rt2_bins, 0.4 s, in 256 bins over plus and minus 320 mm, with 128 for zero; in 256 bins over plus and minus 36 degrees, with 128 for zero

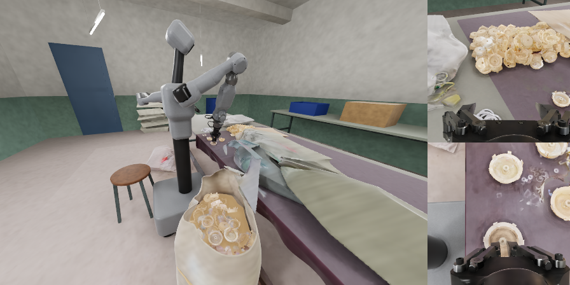R 274 -22 24, 1 38 -93, 100 -2 0, 10. L 297 425 228, 72 -36 -59, -42 -91 4, 88. Camera -176 -1035 471, 38 85 -37, 91 -40 1

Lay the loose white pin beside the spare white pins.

0 128 128 133 127 128 127 238 128 128 128 128 128 128 0
